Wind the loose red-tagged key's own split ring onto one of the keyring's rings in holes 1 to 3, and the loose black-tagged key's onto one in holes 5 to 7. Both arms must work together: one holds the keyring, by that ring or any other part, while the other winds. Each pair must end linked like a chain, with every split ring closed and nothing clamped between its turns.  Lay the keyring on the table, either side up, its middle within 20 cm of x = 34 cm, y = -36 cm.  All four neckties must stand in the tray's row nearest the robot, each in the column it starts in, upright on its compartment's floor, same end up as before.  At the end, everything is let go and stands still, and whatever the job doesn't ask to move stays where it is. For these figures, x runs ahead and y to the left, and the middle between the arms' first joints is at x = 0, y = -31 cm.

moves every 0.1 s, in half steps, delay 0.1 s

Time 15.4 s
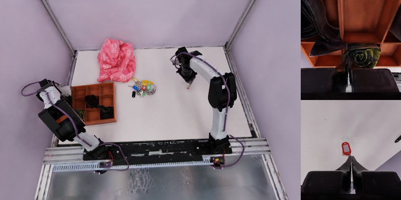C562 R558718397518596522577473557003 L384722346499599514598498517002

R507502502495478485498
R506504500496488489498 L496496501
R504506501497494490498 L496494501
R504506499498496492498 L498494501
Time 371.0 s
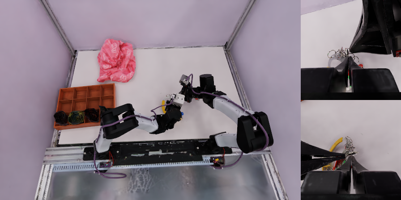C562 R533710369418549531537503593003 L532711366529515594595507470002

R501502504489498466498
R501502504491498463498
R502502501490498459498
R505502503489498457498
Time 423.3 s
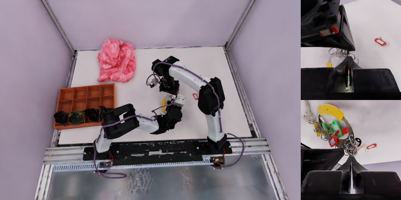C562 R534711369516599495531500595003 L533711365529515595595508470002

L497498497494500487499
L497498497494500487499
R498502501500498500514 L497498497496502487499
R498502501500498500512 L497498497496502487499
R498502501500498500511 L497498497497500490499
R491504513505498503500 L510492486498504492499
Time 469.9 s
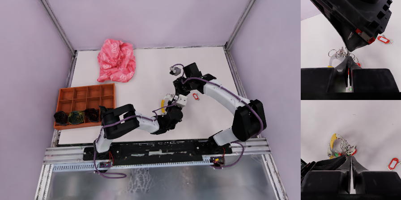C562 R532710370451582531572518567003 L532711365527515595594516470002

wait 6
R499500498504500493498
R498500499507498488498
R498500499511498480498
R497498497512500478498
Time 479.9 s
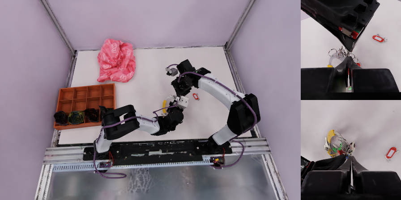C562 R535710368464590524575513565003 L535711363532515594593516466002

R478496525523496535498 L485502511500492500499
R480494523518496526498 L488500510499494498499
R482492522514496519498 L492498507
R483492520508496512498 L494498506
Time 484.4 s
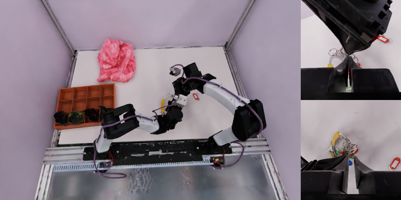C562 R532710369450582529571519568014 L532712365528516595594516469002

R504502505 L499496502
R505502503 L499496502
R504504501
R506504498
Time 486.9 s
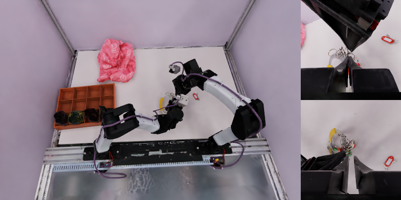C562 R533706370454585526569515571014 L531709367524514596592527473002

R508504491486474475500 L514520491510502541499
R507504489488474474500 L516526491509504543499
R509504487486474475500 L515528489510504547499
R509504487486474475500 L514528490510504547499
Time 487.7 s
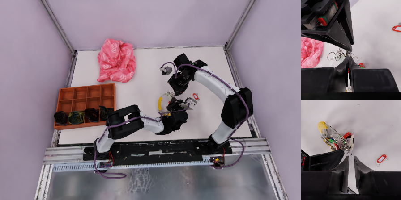C562 R533707371468594510556510582014 L532709367520511597576561478002

R512502486485474473500 L514526490513504550499
R514504485485476473500 L514526490513504550499
R514502485484476474500 L515526489513504550499
R514502485484476474500 L515526489511504551499
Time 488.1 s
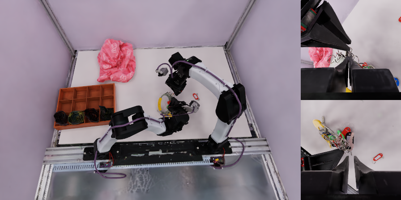C562 R533707371476597504548508587014 L532710367517509598562576482002

R512502486484476474500 L515526489511504549499
R514504483486478475500 L515526489511504549499
R514504483487478477500 L515526489510504547499
R514502483489480478500 L515526489510504547499
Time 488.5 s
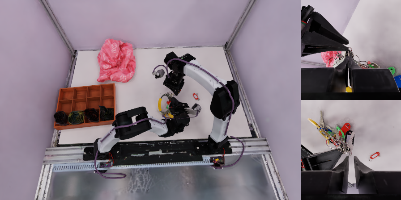C562 R532708371485599499541508591014 L532710366515507599546588487002

R513502488489480478500 L516526491510504545499
R511502488489480478500 L516526491511506543499
R511504488489480478500 L516526491511506543499
R513504488489482478500 L515526489510506541499
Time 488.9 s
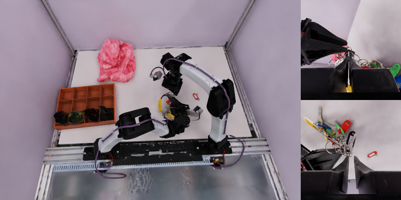C562 R532709371492600497535506594014 L532711367514504599530595492002

R513502488489482476500 L515526489508506539499
R513500488490486482500 L515524489507504536499
R513498488491490486500 L517524488506504534499
R515498487490492488500 L517524488504506526499
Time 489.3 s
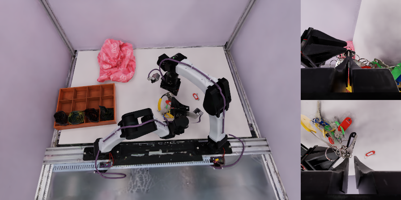C562 R532709371497600495530505595014 L531711367513503599516599495002

R513498488491494490500 L517524488502506520499
R511498488491494492500 L517526488500508515499
R511498488491494492500 L517526488502508512499
R509500489491496492500 L517528488501508510499
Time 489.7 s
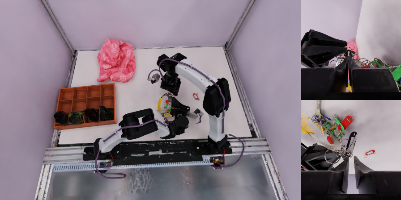C562 R532709370499600494529506596014 L531711367512502599512599497002

R508500491494496494500 L517530488499508511499
R505500494 L518528490499506509499
R503498497 L515520493498506507499
L510510497
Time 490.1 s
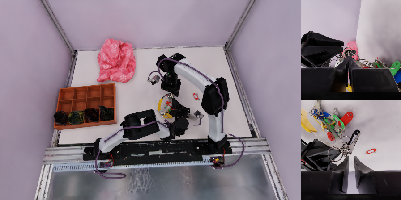C562 R533709369502600491527508596014 L533714365514502599508600497002

L504506501
L502504501
L502504501
L501504502
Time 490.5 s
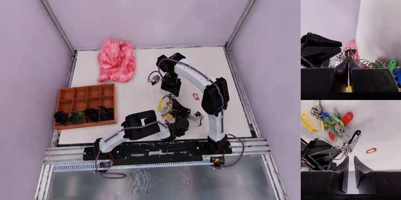C562 R533709369502600491527508596014 L533714365515502599508600497002

hold
hold
hold
hold
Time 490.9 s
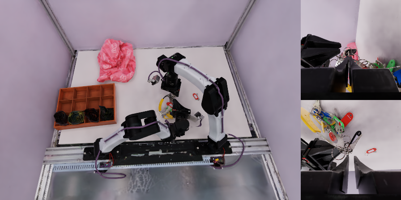C562 R533709369502600491527508596014 L534714365516503599507600496002

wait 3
R498500501501500504495
R498500501502500506495
R500500500505498511500
R502500499506498513500
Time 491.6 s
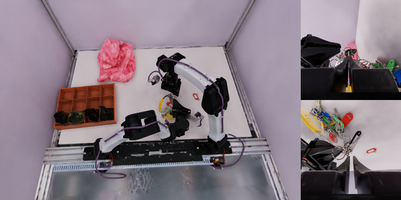C562 R533709369502600491527508596010 L534714365516503599507600496002

R505498496507496517500
R501490498509496522500
R500490500508494527500
R501490502509494531500
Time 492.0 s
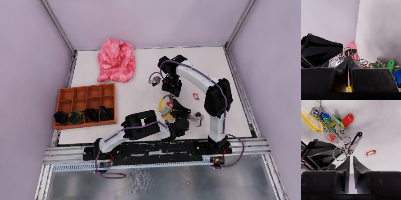C562 R534710369497600494524507597010 L534714365516503599507600496002

R498494501509492531500
R498496499509492531500
R494494500510492533500
R492494502510492533500
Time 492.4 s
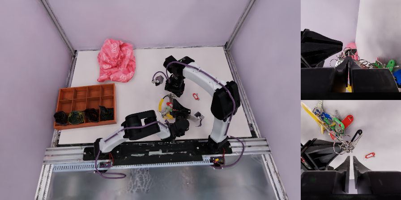C562 R535710368486599497521506598010 L534714365516503599507600496002

R492494502511492534500
R492494502512492534500
R490494503512490534500
R490492503512490534500
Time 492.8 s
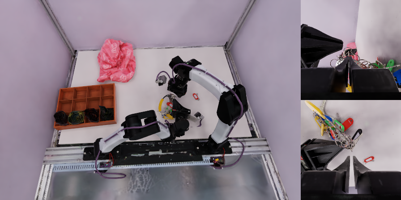C562 R537710368475597500518504598010 L534715365516503599507600496002

R487494506511492530500
R487496504508492527500
R484498503506494521500
R484500501505496515500
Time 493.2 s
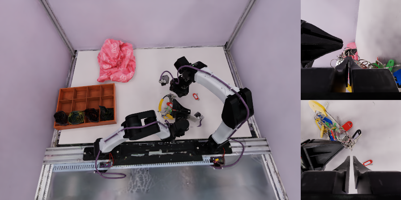C562 R536710369466594503515502599010 L534715365516503599507600496002

R485502500504498511500
R485502500504498511500
R487502498501498510500
R486504496501498510500
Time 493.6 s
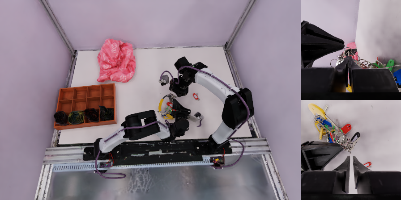C562 R535711369464593504514501599010 L534715365516503599507600496002

R488502495500498508500
R490502495500498508500
R493502496500500508500
R492502494500500508500
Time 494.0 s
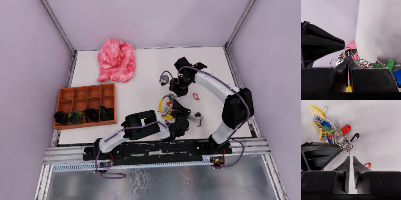C562 R535711370464593505514501599010 L534715365516503599507600496002

R492502494499500509500
R493498496500500506500
R494492500500500506500
R496494499
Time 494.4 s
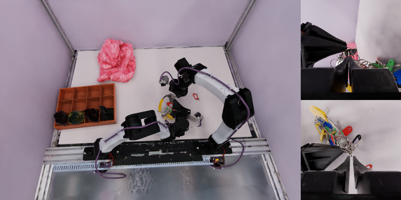C562 R534711369461592504514502599010 L534715365516503599507600496002

R498496499
hold
hold
hold
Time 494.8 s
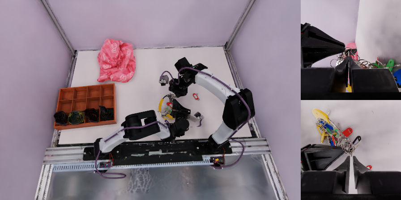C562 R534711369460592504513502599010 L534715365516503599507600496002

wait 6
R502504501
R502506501
R502508499
R502510499
R502514499
R502514501
R501510502
R499508502
R499506504
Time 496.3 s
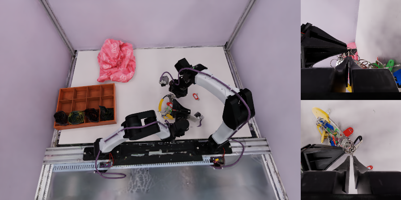C562 R534712368460592503513502599010 L534715365516503599507600496002

R501506502
R501506502
R501506502
R501504502
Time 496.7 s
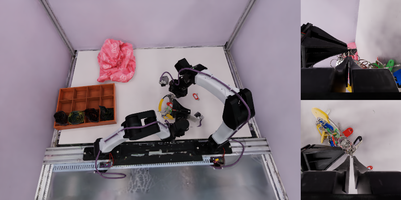C562 R534712368460592504513502599009 L534715365516503599507600496002

R501504502
hold
hold
hold
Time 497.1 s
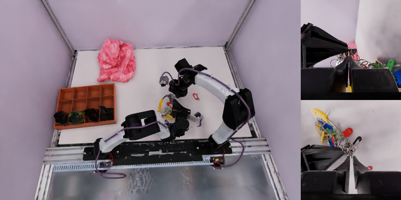C562 R534712369460592504513502599009 L534715365516503599507600496002

hold
R500502500500500500491
R500502500500500500491
hold
hold
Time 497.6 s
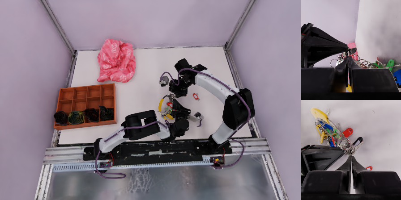C562 R534712369460592504513502599003 L534715365516503599507600496002

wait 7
R500502500501500496498
R502502499500500492498
R502504499499500490498
R505506503498500486498
R504506501499500484498
R504506501499500482498
R506506498499502482498 L502496499
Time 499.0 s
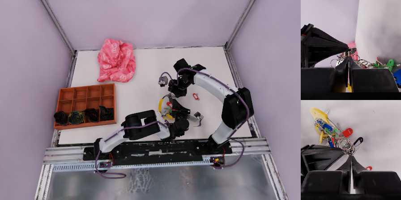C562 R533713369463593504513501599003 L533715365516503599506600496002

R508506498496502480498 L504496499
R508508498496504480498 L504496499
R510508497496502480498 L504496499
R510508497497502484498 L504496499
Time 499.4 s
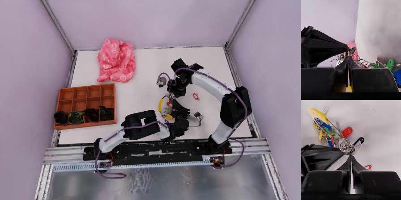C562 R533713369467594503513501599003 L533715365516503599506600496002

R510508497496502487498 L504494499
R510508497496502489498 L504494499
R510508497496502489498 L504494499
R510506497497502490498 L502496499
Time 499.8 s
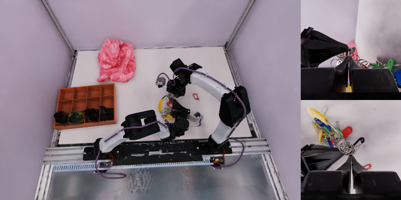C562 R533713369470595503513501599003 L533715365516503599506600496002

R510506497498502492498 L502496499
R510506497498502494498 L502496499
R508506498 L502496499
R508506498 L502496499
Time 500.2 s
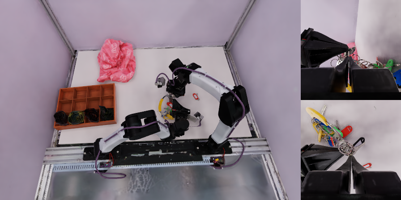C562 R533713369471596503514501599003 L534715365516503599506600496002

R506506498 L499496498
R506506498 L499496498
R506506498 L499496498
R506506498 L500496500
R505506496 L500496500
R506506498 L499496498
R506506498 L499496498
R506506498 L500496500
R506506498 L500496500
R505508496496500495498 L500496500
R505510496498500494498 L500496500
R507510496498500492498 L500496500
R507512496497500490498 L500496500
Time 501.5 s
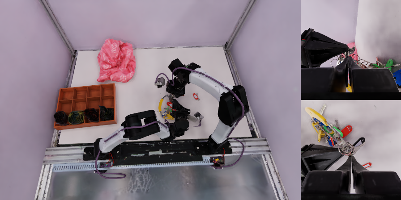C562 R533714369473596503513501599003 L534715365516503599506600496002

R507514496497500490498 L500496500
R509516495497500490498 L500494500
R509516495498500492498 L500494500
R509514495496500493498 L500492500
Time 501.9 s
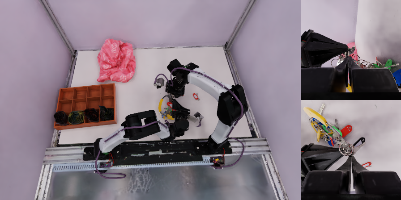C562 R533714369475597503513500599003 L533716365516504599506600495002

R509514495496500495498 L500492500
R509512495496500495498 L500492500
R509514495 L500492500
R509514495 L500494500
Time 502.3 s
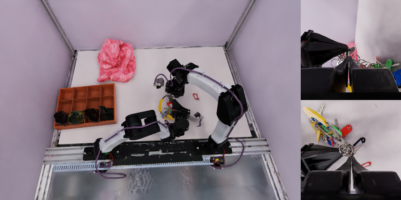C562 R533714369476597503513500599003 L533716365516503599506600496002

R509514495 L500494500
R509514495 L500494500
R509514495 L500494500
R509512495 L500494500
R509512495 L500494500
R509514495 L500494500
R509514495 L500494500
R509514495 L502494499
R510514497493502496498 L500494500
R510516497488504495498 L500494500
R511518495484504496498 L502496499
R508522493482504497498
R508524493481504500498
R510524493479504500498
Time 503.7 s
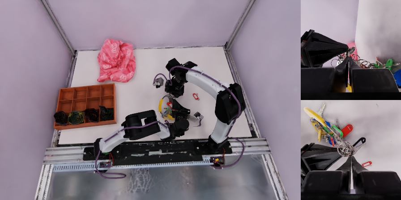C562 R533714369478597499514504599003 L533715365515503599507600496002

R510526493477506501498 L502496499
R512528492477504501498 L502496499
R512526490481504500498
R510526491485502498498
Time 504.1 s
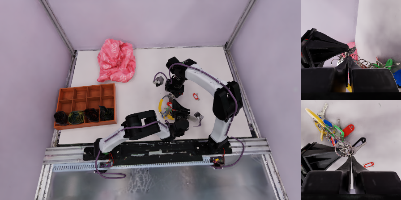C562 R533714369477597493516511598003 L533715365516503599507600496002

R510526493489502499498
R508526493491502499498
R508526493491502499498
R509526495491502499498
